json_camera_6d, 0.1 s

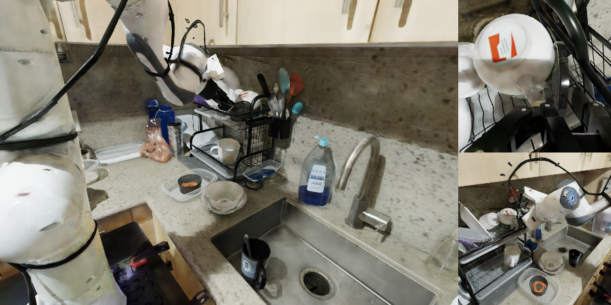R 16 -188 897, 70 33 63, 24 73 -64, 28. Camera 562, 2 -91 -41
{"arm": {"position": [0.016, -0.188, 0.897], "rotation": [0.673, -0.601, -0.431, 0.240, 0.729, -0.641], "gripper": 0.028}}

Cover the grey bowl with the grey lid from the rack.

{"arm": {"position": [0.017, -0.188, 0.897], "rotation": [0.673, -0.601, -0.432, 0.240, 0.729, -0.641], "gripper": 0.028}}
